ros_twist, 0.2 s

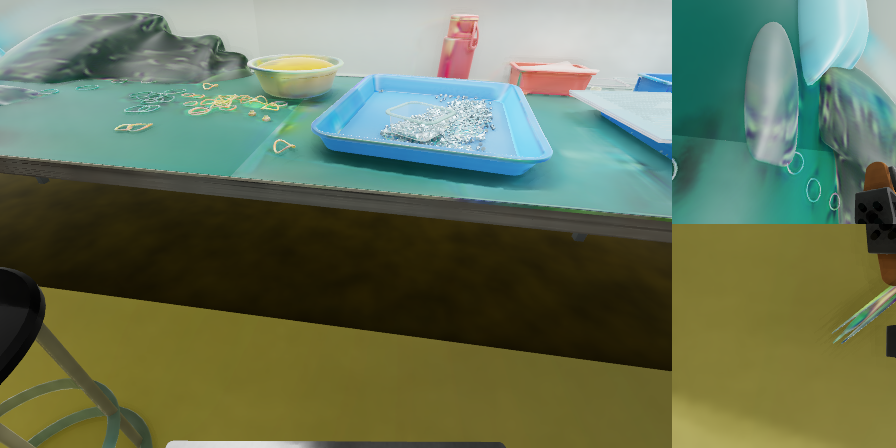R 223 -766 23, -9 5 -99, 60 80 -2, 12, tips -96 -82 141, -85 -97 137, -55 -105 135, -38 -90 41, -19 -109 33. L 792 655 989, 58 5 -81, 63 60 49, 48, tips -95 74 149, -102 123 152, -77 141 150, -38 91 41, -19 109 34. Base. Camera 93 2 983, 81 0 -59, 0 -100 0

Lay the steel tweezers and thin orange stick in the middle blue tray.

right_twist: {linear: {x: 0.000, y: 0.000, z: 0.000}, angular: {x: 0.00, y: 0.00, z: 0.00}}
right_gripper: {position: 0.010}
right_thumb: {thumb_x: 0.000, thumb_y: 0.000, thumb_z: 0.000}
right_index: {index_x: 0.000, index_y: 0.000, index_z: 0.000}
right_middle: {middle_x: 0.000, middle_y: 0.000, middle_z: 0.000}
right_ring: {ring_x: 0.000, ring_y: 0.000, ring_z: 0.000}
right_little: {little_x: 0.000, little_y: 0.000, little_z: 0.000}
left_twist: {linear: {x: 0.000, y: 0.000, z: 0.000}, angular: {x: 0.00, y: 0.00, z: 0.00}}
left_gripper: {position: 0.048}
left_thumb: {thumb_x: 0.000, thumb_y: 0.000, thumb_z: 0.000}
left_index: {index_x: 0.000, index_y: 0.000, index_z: 0.000}
left_middle: {middle_x: 0.000, middle_y: 0.000, middle_z: 0.000}
left_ring: {ring_x: 0.000, ring_y: 0.000, ring_z: 0.000}
left_little: {little_x: 0.000, little_y: 0.000, little_z: 0.000}
cmd_vel: {linear: {x: -0.035, y: -0.023}, angular: {z: -0.10}}
